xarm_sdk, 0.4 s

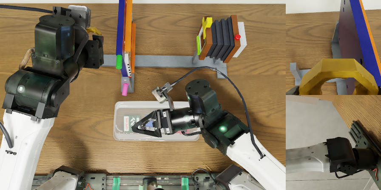R 153 31 249, -12 95 -30, 26 -27 -93, 73. L 348 159 373, 79 -16 -59, -14 -99 8, 49. Camera 22 31 890, 33 -1 -94, 0 -100 1
right.set_servo_cartesian([153.4, 31.4, 248.9, -108.1, -12.1, 11.2])
right.set_gripper_position(656)
left.set_servo_cartesian([347.7, 158.7, 372.8, 172.1, -53.3, -1.8])
left.set_gripper_position(443)

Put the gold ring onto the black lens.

right.set_servo_cartesian([136.7, 65.2, 220.4, -113.7, -22.6, 17.3])
right.set_gripper_position(662)
left.set_servo_cartesian([334.5, 222.4, 366.4, 180.3, -43.0, -4.3])
left.set_gripper_position(340)
